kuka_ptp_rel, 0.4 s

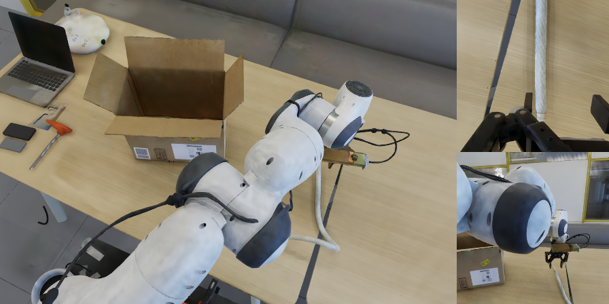R joints -26 58 9 -64 -9 118 -33, 704 -252 106, -8 3 -100, -29 96 5, 62. Camera 85 -210 1043, 48 23 -85, 42 -91 0

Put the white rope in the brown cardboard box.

PTP_REL {A1 -0.20, A2 0.90, A3 -0.03, A4 0.56, A5 -0.18, A6 0.37, A7 -1.11}
